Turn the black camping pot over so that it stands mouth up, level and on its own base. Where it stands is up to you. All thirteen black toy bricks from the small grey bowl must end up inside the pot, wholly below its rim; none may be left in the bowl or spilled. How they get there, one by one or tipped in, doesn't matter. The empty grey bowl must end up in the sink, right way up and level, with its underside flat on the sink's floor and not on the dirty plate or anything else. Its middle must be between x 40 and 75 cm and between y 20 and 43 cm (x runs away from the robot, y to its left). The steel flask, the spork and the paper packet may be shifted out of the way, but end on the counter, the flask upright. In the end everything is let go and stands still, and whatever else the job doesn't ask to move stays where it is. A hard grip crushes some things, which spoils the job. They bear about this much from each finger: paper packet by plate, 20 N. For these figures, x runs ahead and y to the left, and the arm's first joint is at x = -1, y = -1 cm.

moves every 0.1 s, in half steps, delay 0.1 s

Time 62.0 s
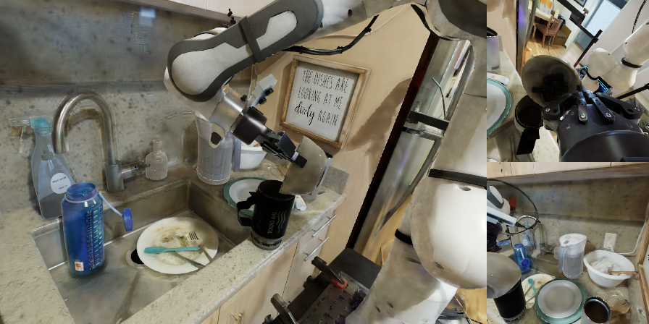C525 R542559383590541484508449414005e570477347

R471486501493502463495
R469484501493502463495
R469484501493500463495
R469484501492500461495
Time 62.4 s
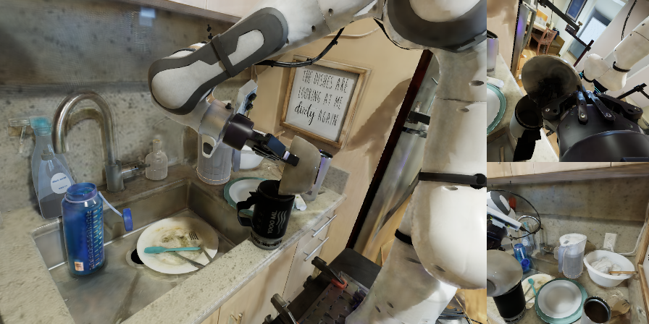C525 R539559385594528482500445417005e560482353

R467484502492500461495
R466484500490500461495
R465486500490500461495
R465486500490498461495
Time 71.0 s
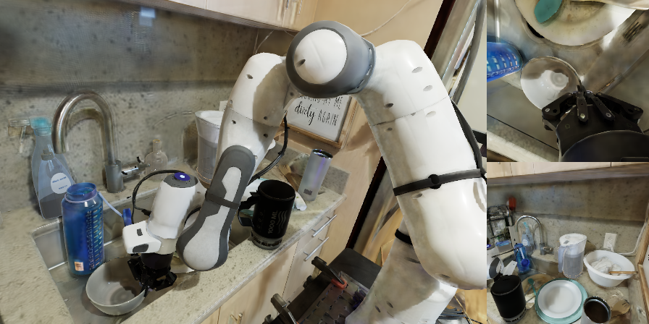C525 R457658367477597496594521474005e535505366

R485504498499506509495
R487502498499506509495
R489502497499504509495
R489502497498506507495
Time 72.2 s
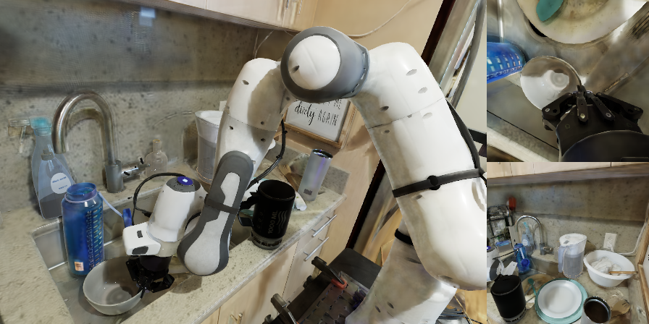C525 R455659367473596496593524472005e534507366

hold
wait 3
R500496500500500500526
R500496500500500500525
R500496500500500500524
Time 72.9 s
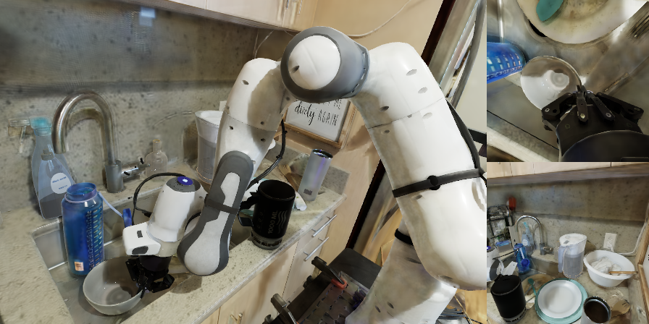C525 R455659367473596496593525472011e534507366

R503498501499500498514
R504498501499500498505
hold
hold
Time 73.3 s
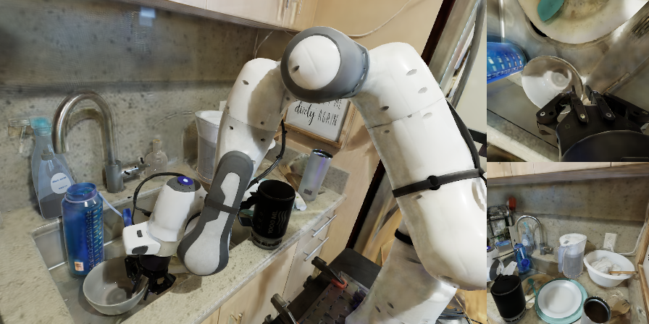C525 R454658367473596496593525472030e534507366

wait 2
R504500501
R504500501
hold
R509474501
R516448504
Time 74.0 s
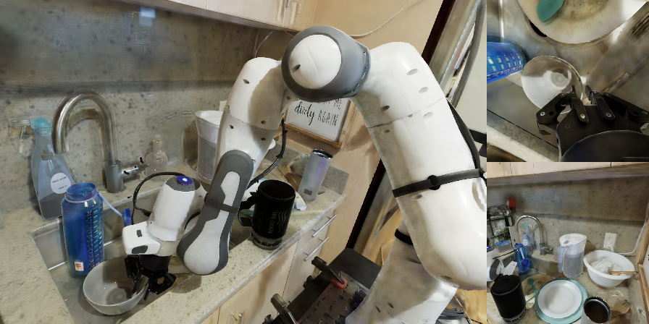C525 R454658367473596496593524472030e535506366

R514408504
R511378507
R500358508
R493350511
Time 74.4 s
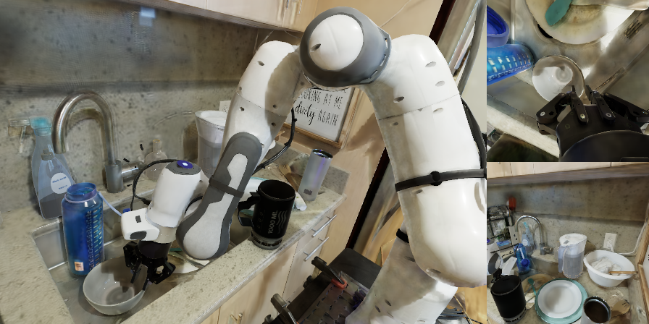C525 R453644367473596495592524470030e542498366

R498392507
R505440503
R512482498
R511504495
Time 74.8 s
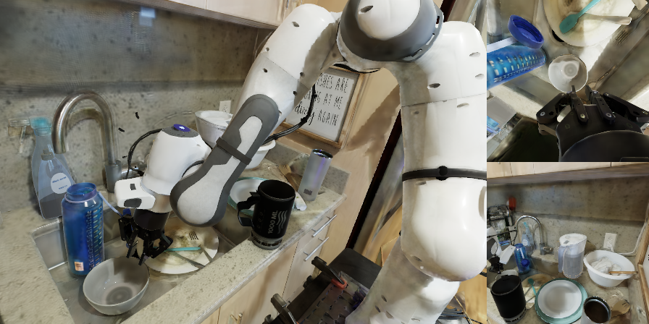C525 R452630369473596496592524471030e551490365

R508510498
R502506499
R498504501
R494502500
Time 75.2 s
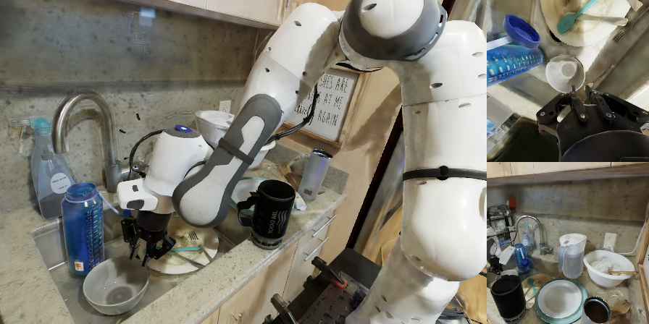C525 R454631368475597496593523472030e552490364

R494502500
R493502498
R493502498
R496502499
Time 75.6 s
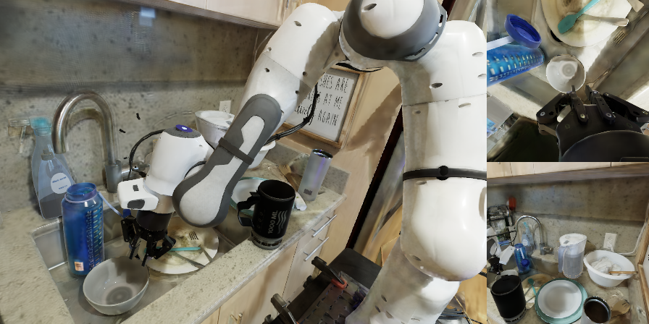C525 R453630368474596496593524472030e552490364

R497504499
hold
hold
hold
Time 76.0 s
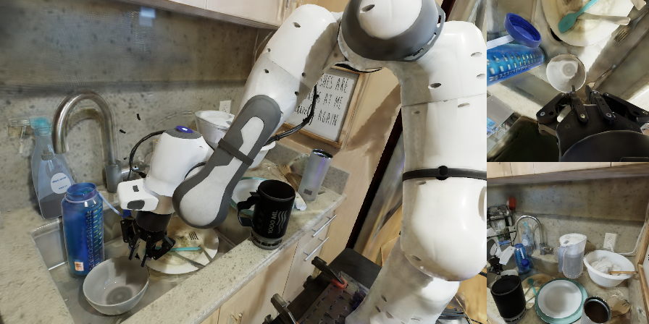C525 R453631368473596495593524472030e551490365

hold
hold
hold
hold
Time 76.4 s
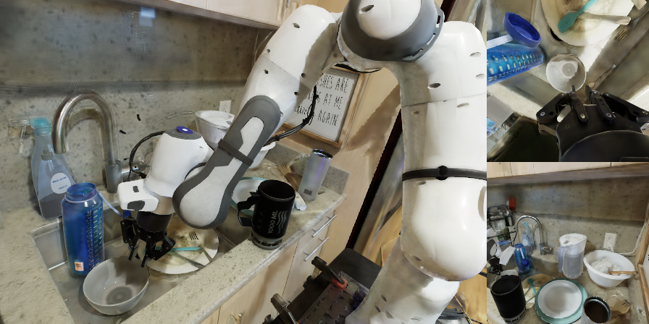C525 R453631368473596495593524472030e551490365

hold
hold
hold
hold
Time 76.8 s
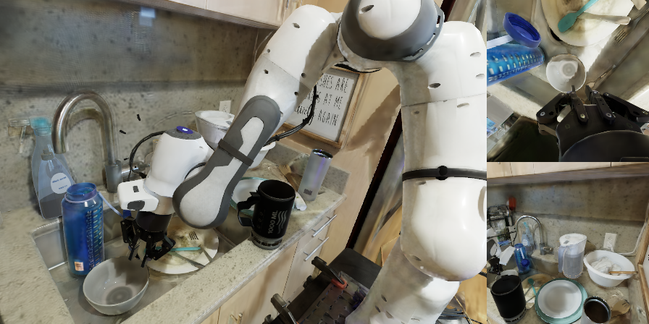C525 R453631368473596495593524472030e551490365

hold
hold
hold
hold
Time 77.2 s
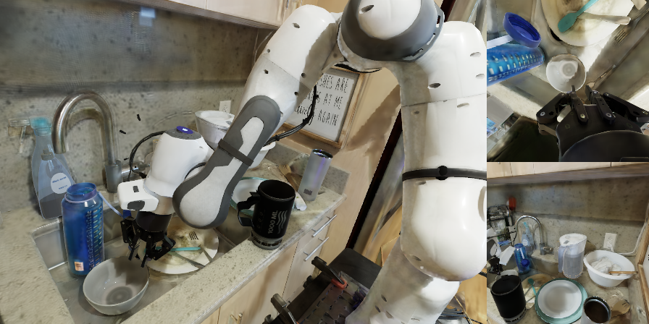C525 R453631368473596495593524472030e551490365

done
